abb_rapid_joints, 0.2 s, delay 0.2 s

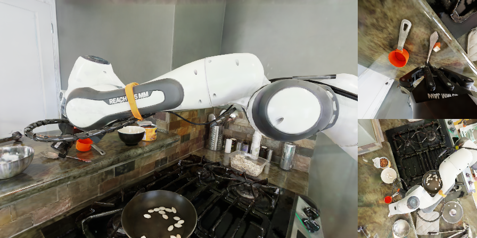R joints 15 52 10 -52 -15 133 -14, 847 303 188, 47 10 -88, -59 77 -22, 5. Camera 225 489 444, 61 -77 -20, -77 -63 7
MoveAbsJ [14.9,52.3,10.3,-52.3,-15.5,133.2,-14.4], vmax, fine, tool0;
g_MoveTo 5.3;

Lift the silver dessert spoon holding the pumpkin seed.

MoveAbsJ [15.4,52.7,9.5,-51.5,-15.6,132.5,-13.7], vmax, fine, tool0;
g_MoveTo 0.0;
